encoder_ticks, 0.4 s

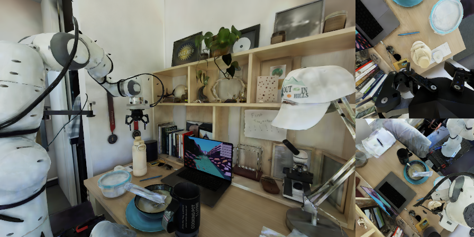R joints 18 8 15 -106 -3 114 -32, 505 321 311, 1 -1 -100, -91 41 -1, 88. Camera 95 -559 500, 65 75 -12, 75 -66 -1
2253,2137,2223,845,2013,3343,1679,88

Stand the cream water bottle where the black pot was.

2259,2162,2222,866,2013,3341,1677,88
